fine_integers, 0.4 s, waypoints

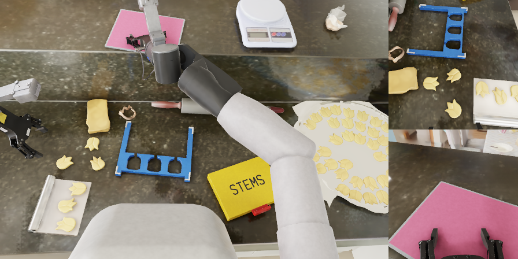R 738 51 233, 87 22 -45, 25 -97 0, 70. L 455 319 115, 0 -50 -87, -100 0 0, 70. Camera -7 11 846, 56 -11 -82, -6 -99 9
73781,5101,23333,-25462,-3299,-15727,7040,45540,31934,11533,19307,-19265,5191,7040

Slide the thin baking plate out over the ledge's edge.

71724,5204,22352,-25573,-3392,-15437,7040,45540,31962,11527,19305,-19273,5199,7040
